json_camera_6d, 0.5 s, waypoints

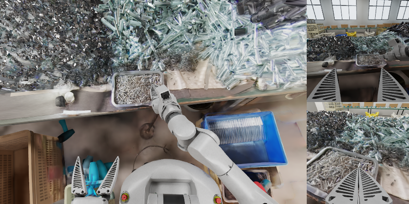R 2 -71 823, -31 -54 79, 92 -39 10, 0. L -185 196 585, 0 -78 63, 100 -1 -1, 119. Camera 796, -2 -30 -95
{"right": {"position": [0.002, -0.071, 0.823], "rotation": [-0.253, -0.750, -0.612, 0.917, -0.387, 0.096], "gripper": 0.000}, "left": {"position": [-0.185, 0.196, 0.585], "rotation": [-0.015, -0.625, -0.780, 1.000, -0.007, -0.014], "gripper": 0.119}}

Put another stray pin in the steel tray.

{"right": {"position": [-0.004, -0.066, 0.826], "rotation": [-0.250, -0.750, -0.613, 0.918, -0.384, 0.096], "gripper": 0.000}, "left": {"position": [-0.185, 0.196, 0.585], "rotation": [-0.015, -0.625, -0.780, 1.000, -0.007, -0.014], "gripper": 0.119}}
